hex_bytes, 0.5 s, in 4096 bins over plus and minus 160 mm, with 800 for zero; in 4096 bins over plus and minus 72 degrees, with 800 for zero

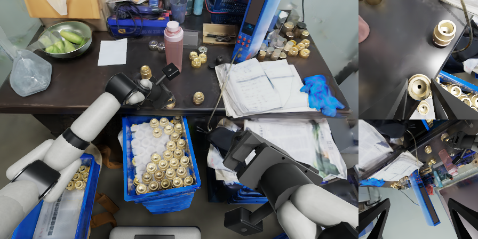R 144 332 138, 1 63 77, -86 -38 33, 89. L -29 573 440, 53 76 36, 57 0 -82, 34. Camera 619, 1 86 52, 100 -1 0

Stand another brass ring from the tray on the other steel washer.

8008008008008008000208097FB7FB80580D802384
